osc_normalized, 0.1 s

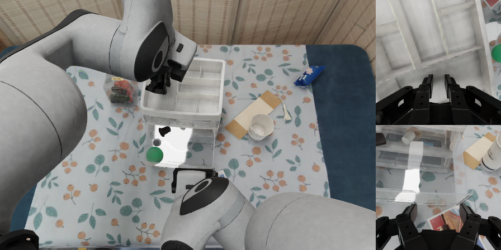R 397 -49 76, 61 -16 -78, -9 -99 14, 66. L 616 50 209, 0 -2 -100, -92 39 -1, 20. Camera 223 -18 858, 39 1 -92, -1 -100 -1

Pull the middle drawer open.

[-0.008, 0.002, 0.000, 0.000, 0.000, 0.000, -0.25, 0.000, 0.000, 0.000, 0.000, 0.000, 0.000, 0.52]
